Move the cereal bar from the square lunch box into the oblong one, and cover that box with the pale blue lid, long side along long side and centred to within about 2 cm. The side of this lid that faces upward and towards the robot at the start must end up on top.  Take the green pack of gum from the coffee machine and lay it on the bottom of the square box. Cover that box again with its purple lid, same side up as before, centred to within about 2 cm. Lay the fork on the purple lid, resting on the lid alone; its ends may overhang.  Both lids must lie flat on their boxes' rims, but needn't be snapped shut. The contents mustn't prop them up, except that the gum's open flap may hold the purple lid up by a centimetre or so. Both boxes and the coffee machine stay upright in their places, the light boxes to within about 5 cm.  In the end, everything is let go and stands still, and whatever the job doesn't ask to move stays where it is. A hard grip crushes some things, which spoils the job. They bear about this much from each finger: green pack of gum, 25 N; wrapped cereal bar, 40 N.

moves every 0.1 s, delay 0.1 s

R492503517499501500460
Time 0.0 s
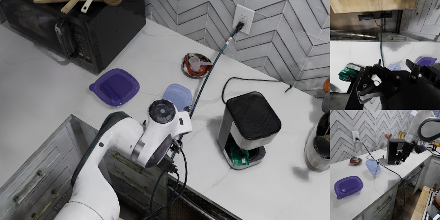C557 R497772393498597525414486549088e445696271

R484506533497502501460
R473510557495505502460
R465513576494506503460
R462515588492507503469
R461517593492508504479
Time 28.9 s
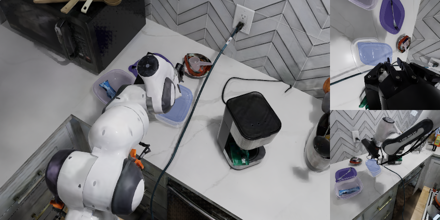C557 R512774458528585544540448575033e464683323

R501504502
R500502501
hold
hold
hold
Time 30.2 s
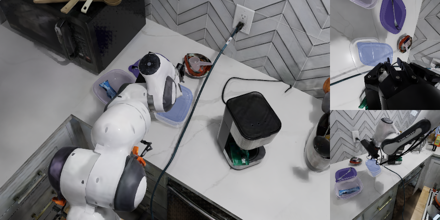C557 R513776459528586542541450576033e465684325

R509521513499498502500
R509518513
R508513512
R508510511
R507506509502498500500
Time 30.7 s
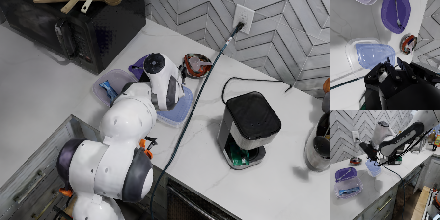C557 R514783462525588539543453577033e468685330

R507504507502498500500
R506502506503498499500
R506501505503498499500
R505501505503498499467
R505501504502498500467
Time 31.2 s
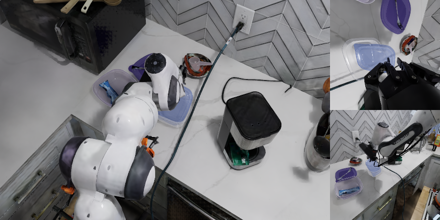C557 R515783463525588540542453577032e469685332

R504502503501498500469
R503502502501499500480
R501501501501499500488
R499501500500499500488
R499501499500500500489
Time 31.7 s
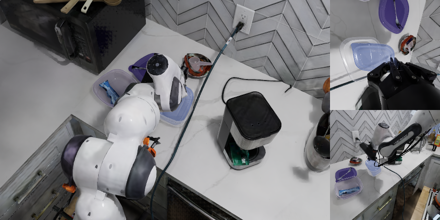C557 R516783464525587542541451577012e470685333

R498501499
R498501499
R498501499
R498501499
R498501499
R498501499
R498501499
R498501499
R498501499
R498501499
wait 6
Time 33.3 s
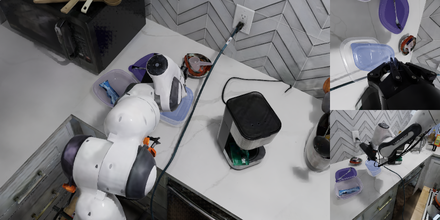C557 R516784464525587542541451577011e470685333

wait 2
R501491499
R501481499
R501464499
R501448498
R494445494498499501490
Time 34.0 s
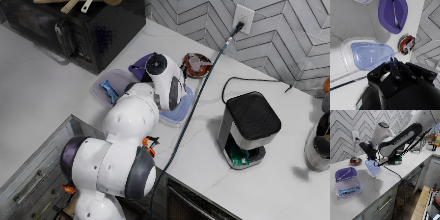C557 R516782464525587542542451576011e470685332

R488448489496498502490
R472463478492495504490
R459476470489492505490
R447488463486484506490
R440496458485478507490
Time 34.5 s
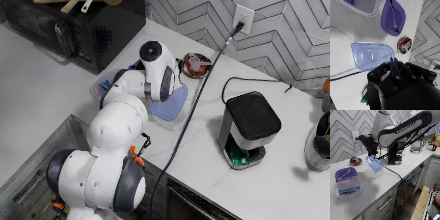C557 R510769459523590538543456579011e464683324

R438503457484471507490
R440507457484467507490
R443511461484463505490
R446513465484460504490
R448515470484458503490
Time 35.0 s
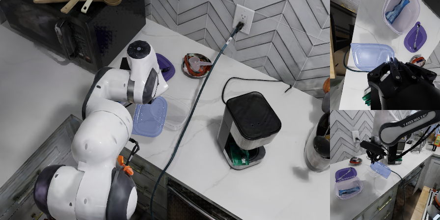C557 R488773444508597522518477596011e460683315

R450517474485457502490
R453519479485456501490
R455522484486455500490
R459527490487453498490
R462530494488452496490
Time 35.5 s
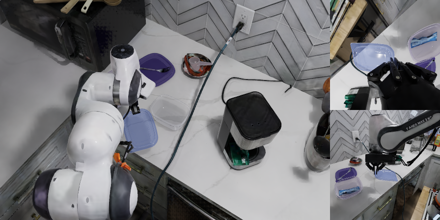C557 R470783433502600504469497595011e460683315

R469533499491454496490
R473534502493457497490
R482532507497465499490
R488531511499471500490
R494527511500480501490
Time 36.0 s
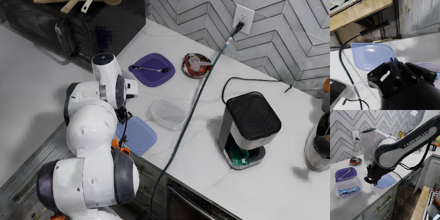C557 R457798429508600495424510565011e460683323

R498524510501487501490
R499518510501492501490
R499513510501494501490
R499508510501495501490
R499505510502495501490
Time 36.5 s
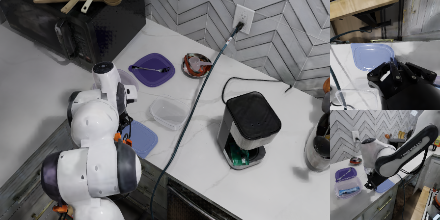C557 R456808429508600494418510556011e461684328

R500502509502495501490
R500502509501496501490
R500502508501496501490
R500502508501496501490
R500502508501496501490
R500502508501496501490
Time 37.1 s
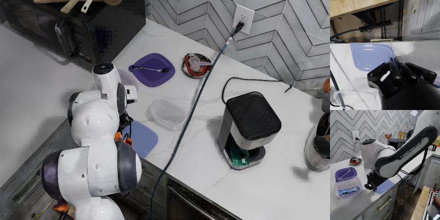C557 R456808430508600495418510556011e461684329

R500502507501496501490
R500502506
R500502505
R500502505
R500502504
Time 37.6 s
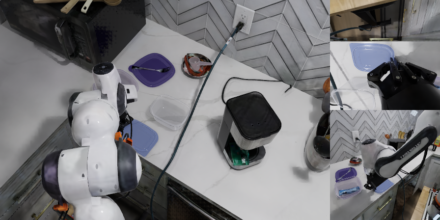C557 R456808431508600496416509554011e461684329

R500502504
R500500504500499500514
R500499504500499500514
R500491504500499500514
R501484503500499500505
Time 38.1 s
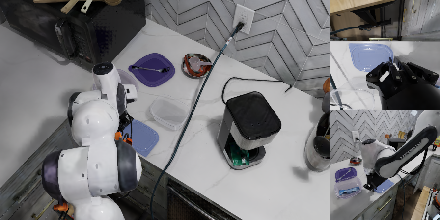C557 R456808431508600497416509553022e461684329

R497468507500491501500
R494453511500483501500
R488446518500471502532
R483445523500463503532
R478453530499458504530
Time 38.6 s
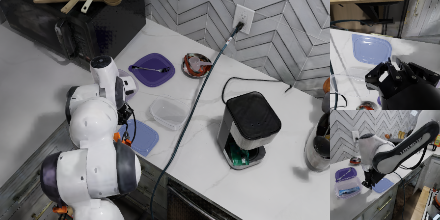C557 R455800435509600500407508537032e461684328

R476461535498456505520
R477470543497456505510
R477478550496456506500
R478487557495458505500
R478493562495459505500
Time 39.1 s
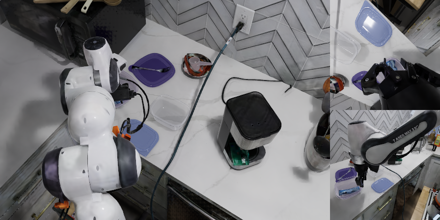C557 R449790446506600504401507489057e461685331

R481499558495465505500
R484502553495470504500
R489505541496479503500
R492506530497485502500
R495501519498491501500
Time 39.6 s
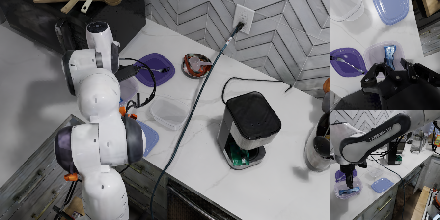C557 R443793465500600502415502448057e462692350

R497495511498495500500
R498490506499497500500
R498487503
R499487502
R499488501
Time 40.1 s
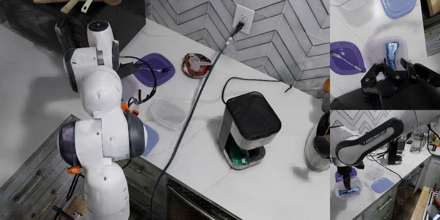C557 R443795468500600502417501444057e463695355

R500490501
R500493501
R500497500
hold
hold
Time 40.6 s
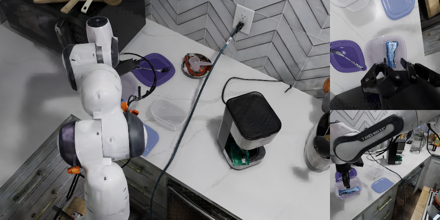C557 R442792469500600501418501442057e463695355

hold
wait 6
R498511501500497500500
R496523502500493500500
R496532503500493500500
R497537504501495500500
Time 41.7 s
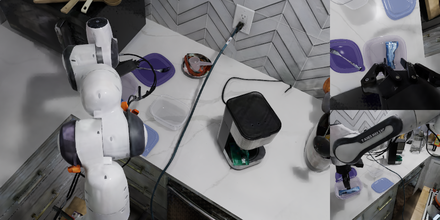C557 R442795469500600499420500440057e463695356

R499533504502497500500
R500527503
R500519502
R501513502
R501508502
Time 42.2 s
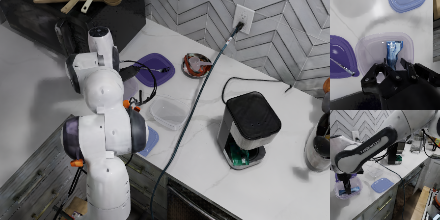C557 R441806469500600499422499437057e463698360

R501504502
R501502501
hold
R501501501502500500460
R501501500501500500460
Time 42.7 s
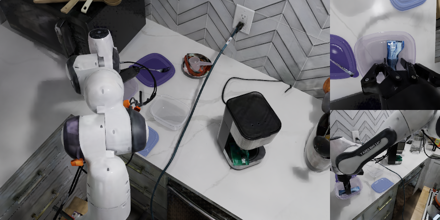C557 R441807469500600500422500437056e463699360

R501500499501500500460
R501499499501501500460
R501499499500501500460
R502499498500501500460
R502499498500501500460
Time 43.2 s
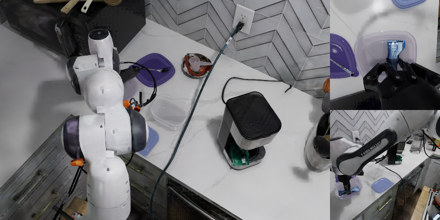C557 R441808470500600501423500437041e463699360

R502499498
R501499498
hold
hold
hold
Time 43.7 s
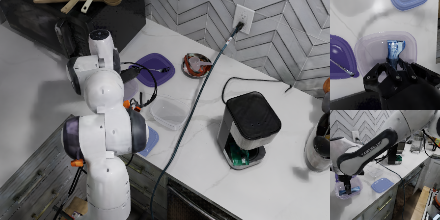C557 R441808469500600501422500437041e463698360

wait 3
R499490501
R499482501
R500466500
R502453498499500500490
R518447491498496500490
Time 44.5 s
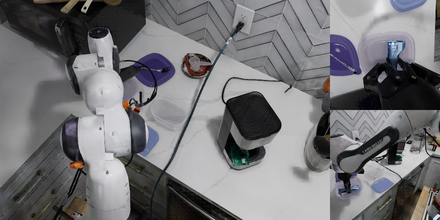C557 R442804470500600502422502437041e463697358

R534447485498492501490
R553455477497487502490
R565463471497484502490
R571472466497482502490
R572478462497481502490
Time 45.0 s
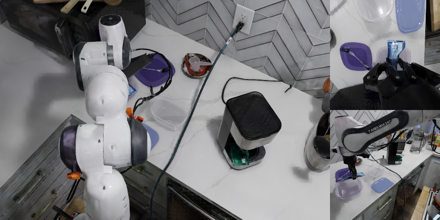C557 R459785466502600503429503430041e466691348

R572484460497481502490
R571487459498481502490
R570494459498481502490
R569500459498481503490
R556509465498483503490
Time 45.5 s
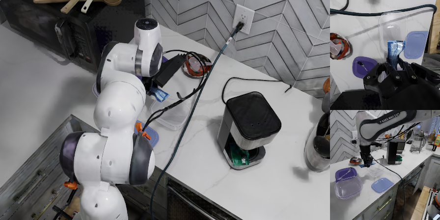C557 R490780454502600502444503417041e469687338

R543517472499486503490
R524521484500490503490
R510522493501492503490
R501515499501494502490
R498508503501496502490
